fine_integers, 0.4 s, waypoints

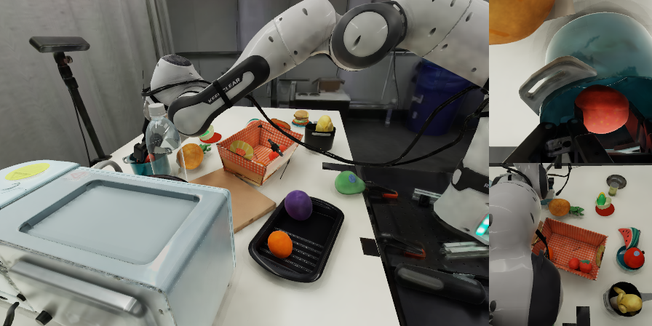R 896 -11 64, 49 -2 -87, 2 100 -1, 44. Camera 412 573 434, 22 -84 -50, -97 -24 -3
89612,-1082,6435,225,26248,-201,4445

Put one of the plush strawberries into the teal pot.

89616,-1083,6442,231,26265,-220,5832
